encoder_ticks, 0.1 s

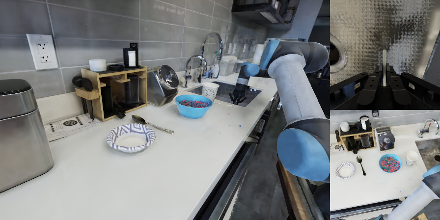R joints -258 -29 46 -94 -84 24, 320 -735 58, 6 25 -97, -97 23 0, 4. Camera 363 477 476, 36 -84 -41, -91 -41 5
-889,1719,2576,981,1096,2326,4

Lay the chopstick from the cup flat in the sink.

-889,1723,2575,982,1095,2327,0
